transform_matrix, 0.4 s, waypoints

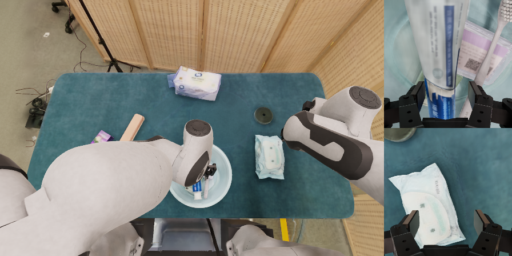R 373 -402 151, 0 0 -100, -31 -95 0, 65. L 241 -43 58, -28 -3 -96, 10 -99 0, 51. Camera 139 -24 858, 37 1 -93, 3 -100 0
right matrix: 0.950 -0.313 -0.003 0.373 -0.313 -0.950 0.004 -0.402 -0.004 -0.003 -1.000 0.151; gripper: 0.065
left matrix: 0.955 0.104 -0.279 0.241 0.100 -0.995 -0.027 -0.043 -0.280 -0.002 -0.960 0.058; gripper: 0.051

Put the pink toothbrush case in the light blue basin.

right matrix: 0.949 -0.314 0.002 0.373 -0.314 -0.949 0.003 -0.402 0.001 -0.004 -1.000 0.151
left matrix: 0.956 0.103 -0.276 0.264 0.100 -0.995 -0.026 -0.005 -0.277 -0.002 -0.961 0.130
